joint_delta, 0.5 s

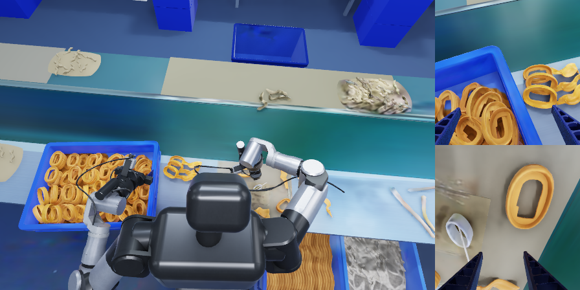R joints -72 -53 77 -95 -68 81 -126, 387 -229 76, 3 -14 -99, 99 16 1, 49. L joints 24 37 27 -142 55 59 98, 346 324 218, 79 -20 -58, -28 -96 -5, 103. Camera -83 -14 1275, 47 -1 -88, 1 -100 2

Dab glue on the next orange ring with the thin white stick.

R568347511334555440385479
